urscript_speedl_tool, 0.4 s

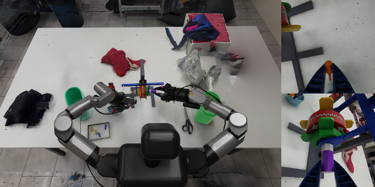R 91 1008 616, -83 40 40, -4 -74 67, 22. L -103 1053 517, 38 92 12, -11 17 -98, 12. Camera 1157, -1 86 51, 100 1 0

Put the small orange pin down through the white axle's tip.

speedl(in_tool([0.000, 0.000, 0.000, 0.00, 0.00, 0.00]), a=5) # right
rq_move(255) # right
speedl(in_tool([0.028, -0.054, -0.045, 0.33, 0.54, -0.35]), a=5) # left
rq_move(255) # left
